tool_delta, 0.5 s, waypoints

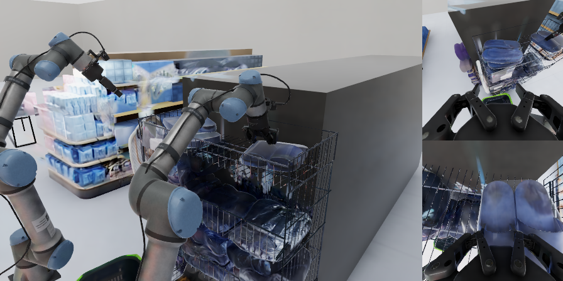R 205 402 1149, 25 91 32, 84 -4 -54, 58. L -398 226 1341, 62 72 31, 45 0 -89, 87. Camera 1648, 0 31 95, 100 0 0

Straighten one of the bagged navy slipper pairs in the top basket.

R497502508498499510460 L500500500500500500500
